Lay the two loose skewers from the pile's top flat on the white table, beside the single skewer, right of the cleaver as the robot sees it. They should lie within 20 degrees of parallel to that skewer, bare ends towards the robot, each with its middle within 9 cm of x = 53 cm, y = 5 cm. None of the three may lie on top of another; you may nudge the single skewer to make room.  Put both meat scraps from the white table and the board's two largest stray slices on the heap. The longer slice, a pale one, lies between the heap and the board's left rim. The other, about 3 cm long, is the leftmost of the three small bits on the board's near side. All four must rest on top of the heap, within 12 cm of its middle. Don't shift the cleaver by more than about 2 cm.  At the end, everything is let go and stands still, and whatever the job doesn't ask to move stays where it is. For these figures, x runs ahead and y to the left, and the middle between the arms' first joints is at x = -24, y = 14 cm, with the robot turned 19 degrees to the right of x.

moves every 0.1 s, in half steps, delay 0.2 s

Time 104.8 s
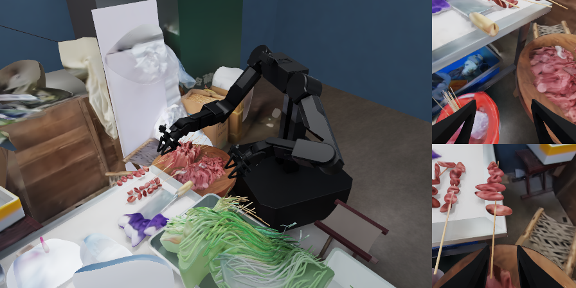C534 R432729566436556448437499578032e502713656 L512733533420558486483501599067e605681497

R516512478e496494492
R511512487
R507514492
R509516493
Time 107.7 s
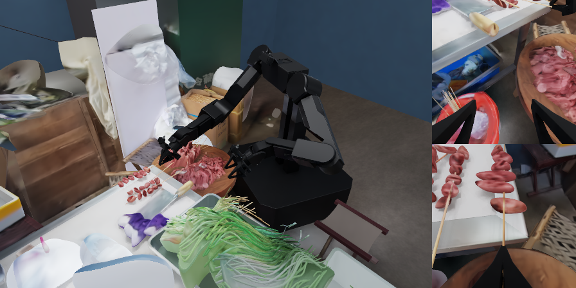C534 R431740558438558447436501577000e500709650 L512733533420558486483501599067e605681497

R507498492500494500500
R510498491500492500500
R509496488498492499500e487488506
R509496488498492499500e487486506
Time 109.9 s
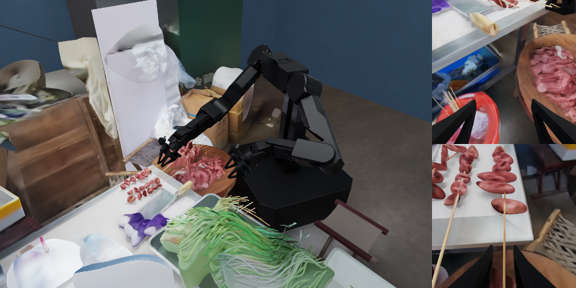C534 R432740556441557443431500572025e498707651 L512733533420558486483501599067e605681497

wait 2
R504478506
R506456513
R506432536
R505430561
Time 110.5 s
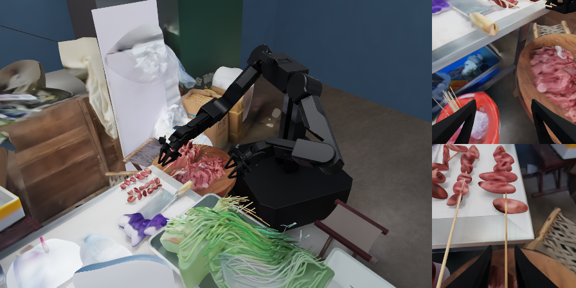C534 R434737556442558443430501572026e498707653 L512733533420558486483501599067e605681497

R505444574497498503508
R507460570497496503508
R505470568
R505474570498496499508
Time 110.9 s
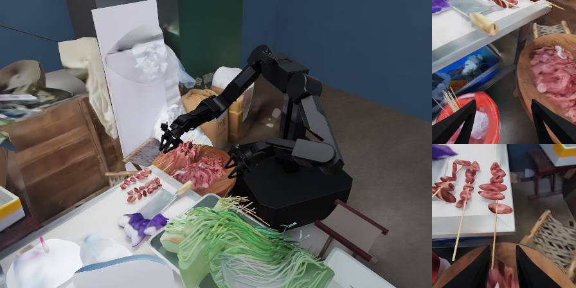C534 R435725567442558443429499571032e496708663 L512733533420558486483501599067e605681497

R506476572496494499508
R499480578497496501505
R501488575498498499508
R504492565498498499508
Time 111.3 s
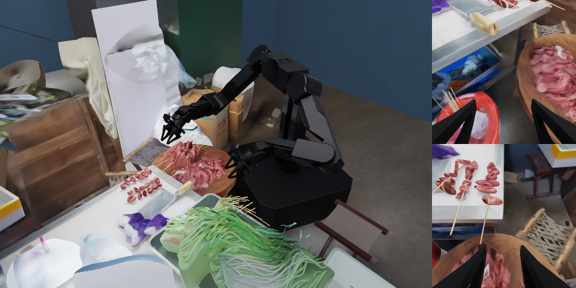C534 R437720579445557440426500567041e496710676 L512733533420558486483501599067e605681497

R503492556498498499505
R499496551500498500500
R496496535
R498500529
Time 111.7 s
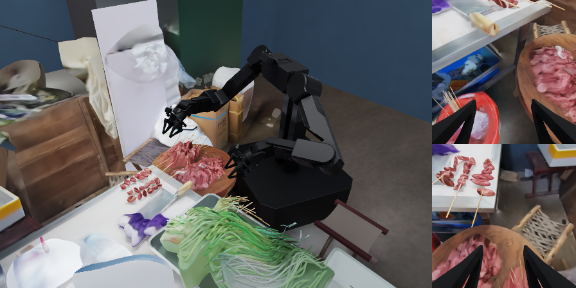C534 R438718590446557438424500565048e497710687 L512733533420558486483501599067e605681497

R501502528
R499504532499500497500
R495504530
R494502528
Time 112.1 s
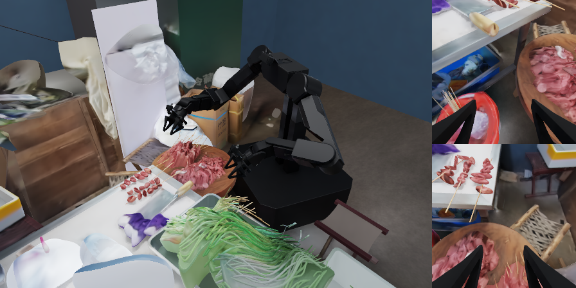C534 R439717594447557437423500564048e497710692 L512733533420558486483501599067e605681497

R498502525
R497502526
R498502523
R496502518
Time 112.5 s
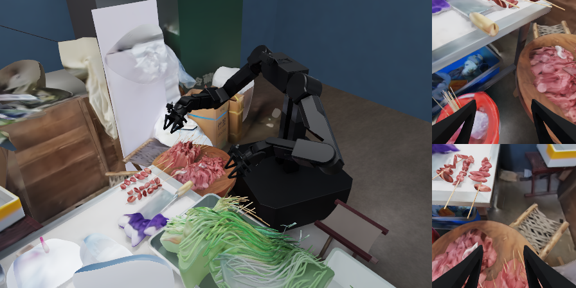C534 R439716597447557437423500564048e498710695 L512733533420558486483501599067e605681497

R498504512
R496504511
R496504511
R495504513
R497504509
